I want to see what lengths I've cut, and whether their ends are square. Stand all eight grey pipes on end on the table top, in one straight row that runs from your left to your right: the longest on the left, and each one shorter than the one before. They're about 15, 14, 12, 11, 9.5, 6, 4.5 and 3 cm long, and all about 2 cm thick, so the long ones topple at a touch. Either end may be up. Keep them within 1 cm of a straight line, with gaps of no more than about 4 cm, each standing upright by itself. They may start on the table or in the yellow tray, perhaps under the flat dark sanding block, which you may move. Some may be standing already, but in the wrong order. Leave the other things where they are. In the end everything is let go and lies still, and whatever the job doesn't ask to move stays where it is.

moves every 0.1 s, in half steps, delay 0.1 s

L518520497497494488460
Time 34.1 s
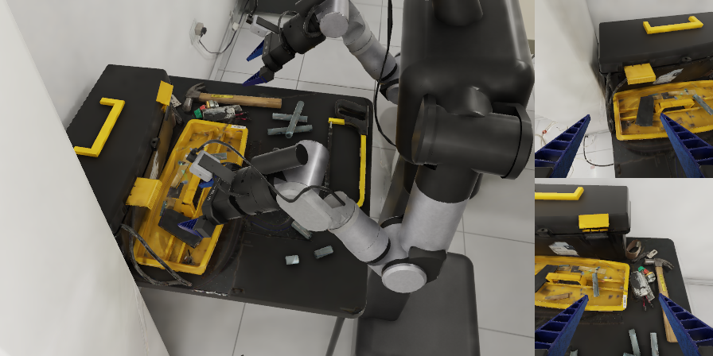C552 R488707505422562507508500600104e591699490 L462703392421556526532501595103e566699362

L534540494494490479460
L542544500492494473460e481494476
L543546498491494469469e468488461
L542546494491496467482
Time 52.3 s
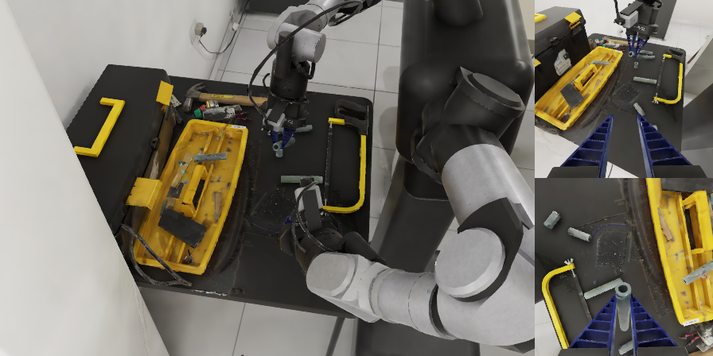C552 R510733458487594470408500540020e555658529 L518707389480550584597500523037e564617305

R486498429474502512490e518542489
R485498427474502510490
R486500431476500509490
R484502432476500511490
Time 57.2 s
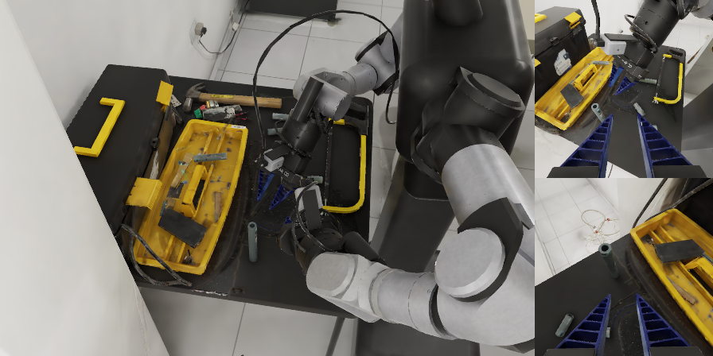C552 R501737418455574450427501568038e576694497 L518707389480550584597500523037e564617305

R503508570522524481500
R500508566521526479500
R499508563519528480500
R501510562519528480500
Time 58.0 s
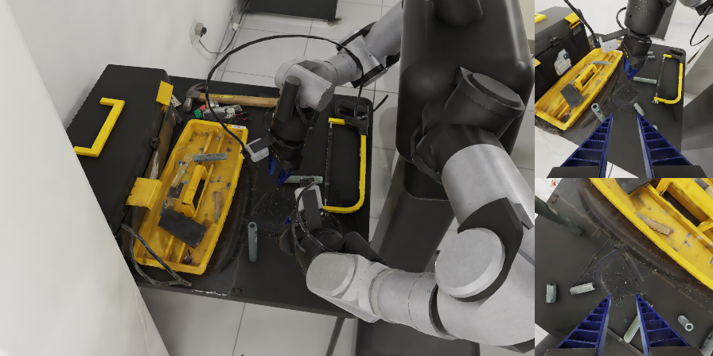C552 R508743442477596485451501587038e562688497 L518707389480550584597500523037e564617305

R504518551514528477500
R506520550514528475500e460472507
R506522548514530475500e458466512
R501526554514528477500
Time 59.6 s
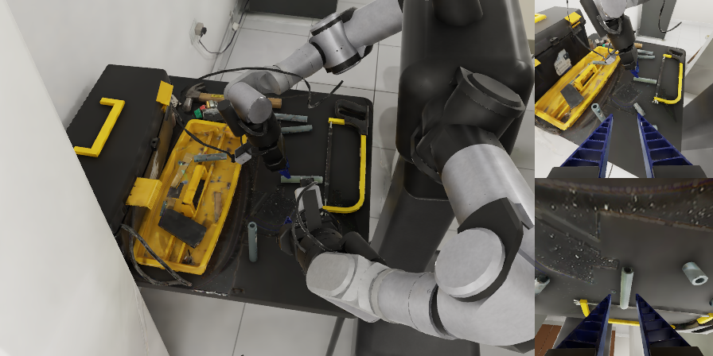C552 R519760461532595500495502600038e544675492 L518707389480550584597500523037e564617305

R496512507506510498500
R496512509505510496500e488486493
R496508507504508499500e487484498
R493506519507504502500
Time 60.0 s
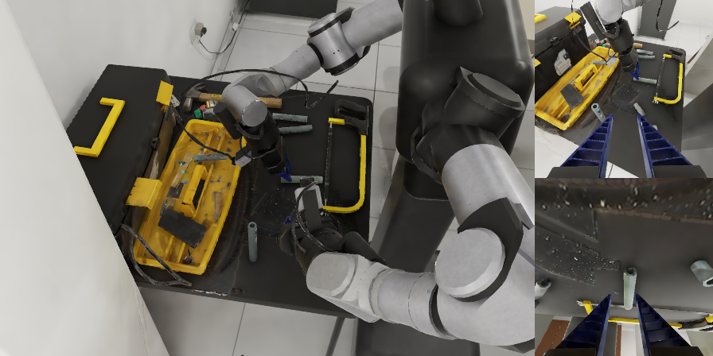C552 R519762460535594497500503600038e543673490 L518707389480550584597500523037e564617305

R495504512507502502500
R493504510507502502500
R494502508505502503500
R494502508505502503500
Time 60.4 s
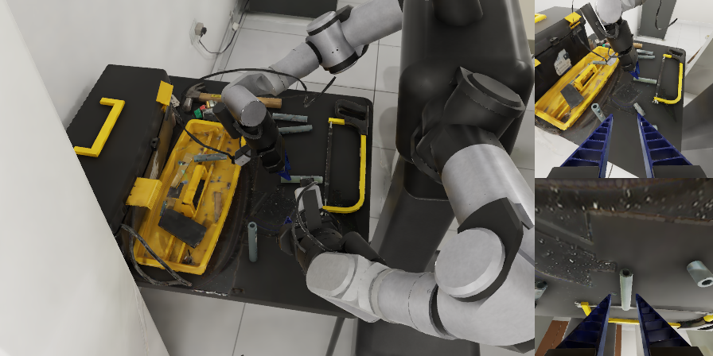C552 R519762461535594498501502600038e542673490 L518707389480550584597500523037e564617305

R497502505
R497502503
hold
hold
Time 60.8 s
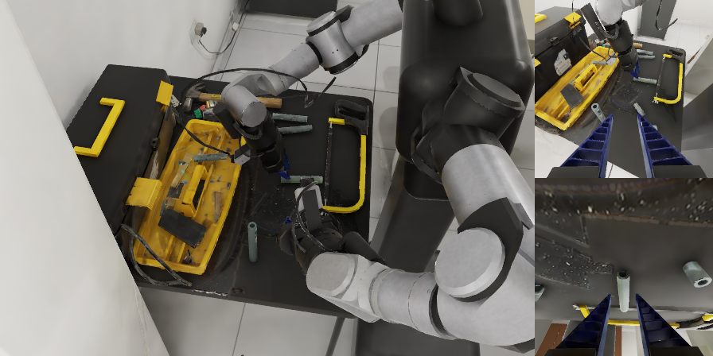C552 R519763462535594499501500600038e542673490 L518707389480550584597500523037e564618305

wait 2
R502512499 L496526501491488498500
R506524500 L490554501480476495500
R509528502 L491560505481474491500
R507528502 L487560504483474490500
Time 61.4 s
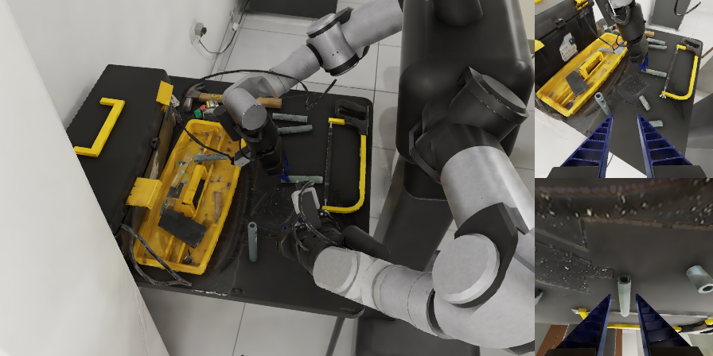C552 R519766462534594499502500600038e542673488 L516715388472559576594501535037e564621304

R505522503 L484562503483474490500
R505516503 L485560504483474490500
R505510503500500500470 L488558508482472489500
R504504501500500500470 L490556509482472487500
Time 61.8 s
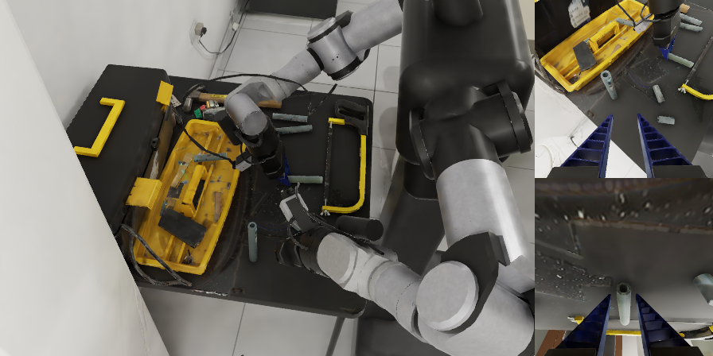C552 R519770462534594499502500600031e542674486 L513729387462572559584500554037e562633304

R501502502500500500484 L496550509483472486500
R501500504502500499490e493490504 L501546510485472485500
R499488502500490515490e508496558 L510540514487470485500
R494476508502482529490 L512536513487470485500
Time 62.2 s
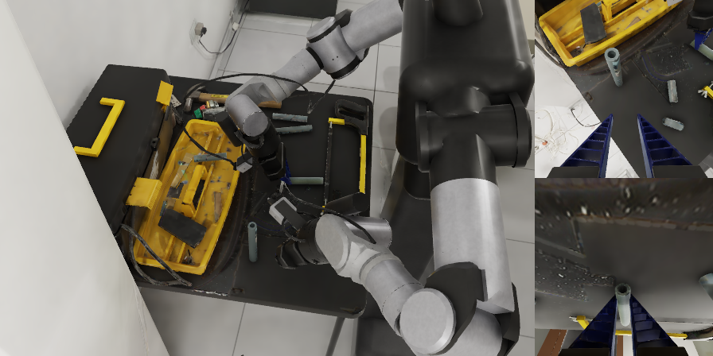C552 R519769462532595500501500600019e543674488 L512741388459583539570500571037e562652307

R504470486496476530490 L519530515487472483500
R506468477494472529490 L521528515487472483500
R504468476494472529490 L526524518491470482500
R505468474493472527490 L525520516491470482500
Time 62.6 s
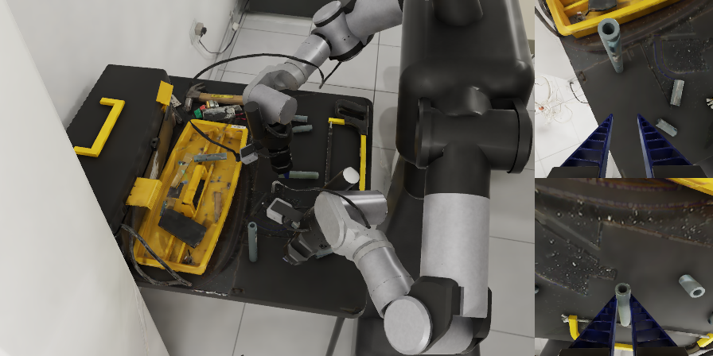C552 R516763461508600503485499599019e547673504 L516747390464591522552500585037e562670316

R506466469490472524490 L527518515491470482500
R504466472490472524490 L528516517493470481500
R504466470490474524490 L529516514494470479500
R505468467488474522490 L527514515494470481500
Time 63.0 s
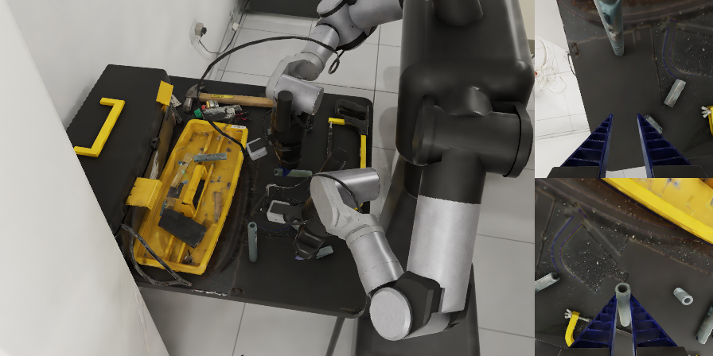C552 R514755456486599496466499594019e551671512 L523751393474596509530500595037e561683328

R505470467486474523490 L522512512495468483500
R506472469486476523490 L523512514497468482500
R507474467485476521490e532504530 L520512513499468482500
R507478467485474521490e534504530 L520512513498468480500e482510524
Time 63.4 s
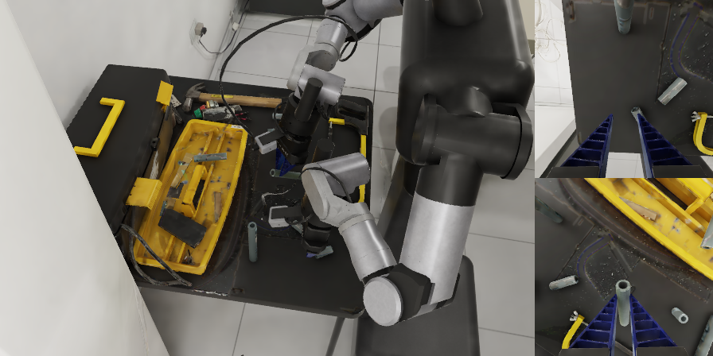C552 R511747450467593483450499587014e555670519 L529754396487599501507500600037e560690337

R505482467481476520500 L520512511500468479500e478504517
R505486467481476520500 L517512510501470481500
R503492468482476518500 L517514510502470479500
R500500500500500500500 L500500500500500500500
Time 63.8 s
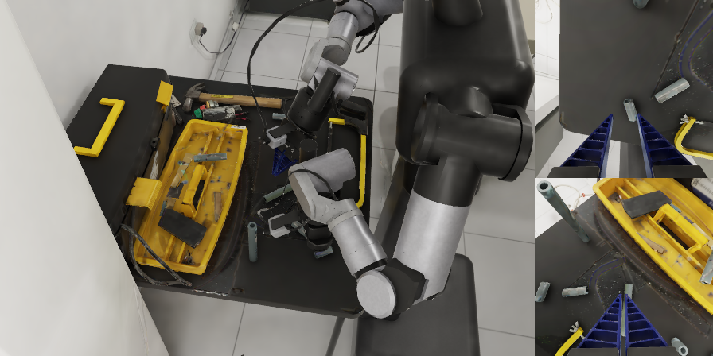C552 R507741442455582464436498577007e561670525 L533757399502600501483500599037e559692341

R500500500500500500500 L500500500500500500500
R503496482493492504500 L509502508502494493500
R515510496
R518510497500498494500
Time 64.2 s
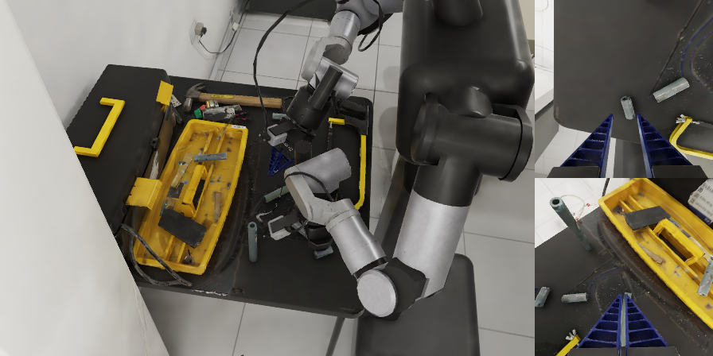C552 R505739442452579462435496576007e562670526 L534757400505600502481499598037e559692343

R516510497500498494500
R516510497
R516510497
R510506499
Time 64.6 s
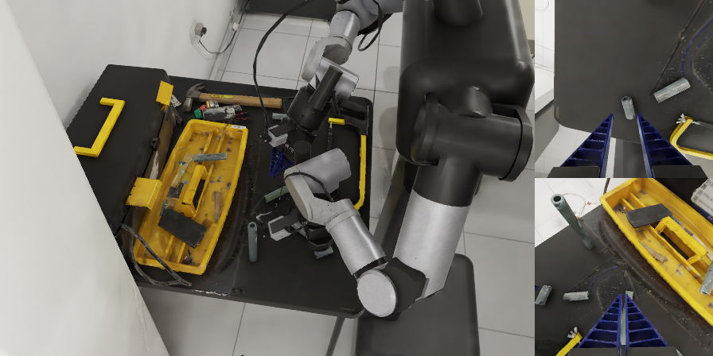C552 R506740442453580462435497576007e562670526 L534757399505600501481499598037e559692343

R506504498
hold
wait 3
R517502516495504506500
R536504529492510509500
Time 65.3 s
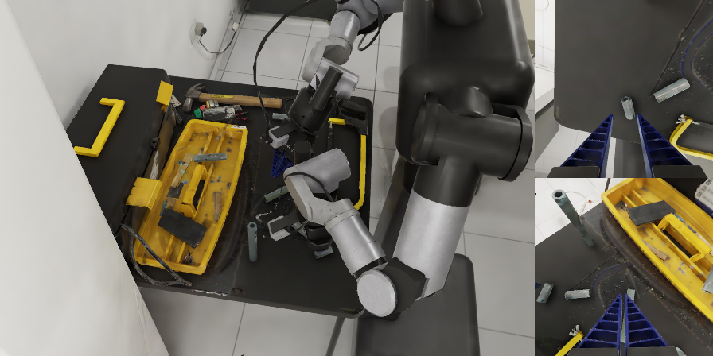C552 R507740442453579461435498576007e564670526 L534757399505600501481500598037e559692343

R550520536487510512531
R546526530482508518531
R550540536482508518518
R545540533483508520500
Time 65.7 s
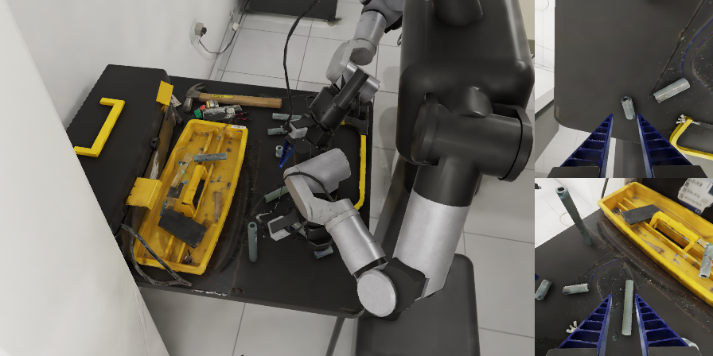C552 R515743448441568457440498580036e584673532 L534757399505600501481500598037e559692343

R543548535484508517500
R539550533485508515500
R523534522493506506500
R518530520498506501500
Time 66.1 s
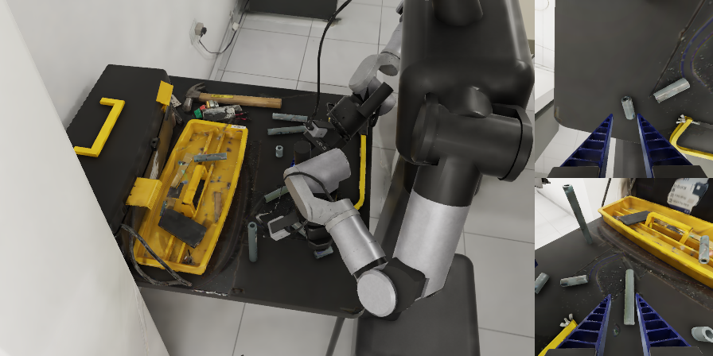C552 R522752454431554452443500582037e607677530 L534757399505600501481500598037e559692343

R513526515497504505500
R520532517
R512522513
R504516507498502501500
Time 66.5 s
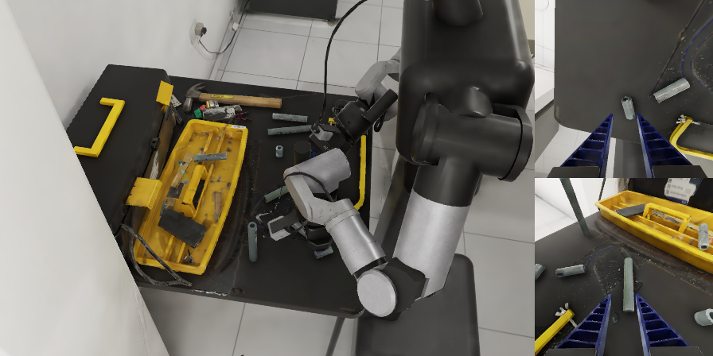C552 R526757456429552453445501584037e615679525 L534757399505600501481500598037e559692343

R501516504e517512479
R502518506
R499514504
R501512504502502499500
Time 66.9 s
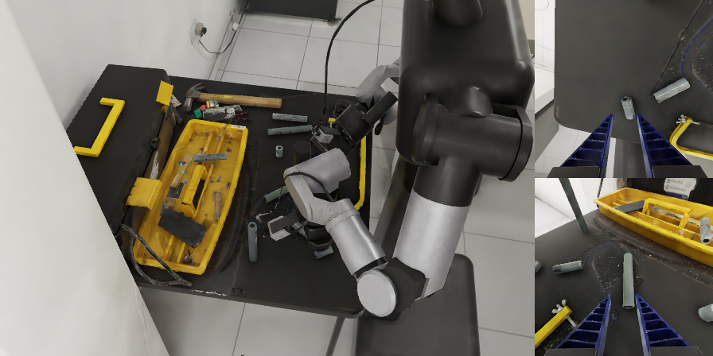C552 R526760457429552453446502584037e618680522 L534757399505600501481500598037e559692343

R501512504
R501512504
R501510504
R501506502
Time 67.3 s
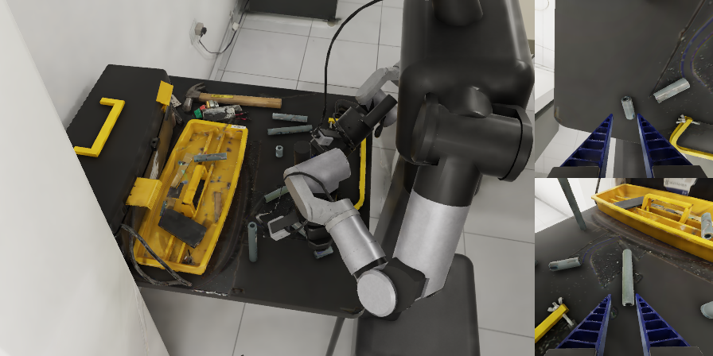C552 R526762457428552454446502584037e618681521 L534757399505600501481500598037e559692343

hold
hold
hold
R483508499501502504500 L509502502502490491500
R468520497500504506500 L516504506505478482500
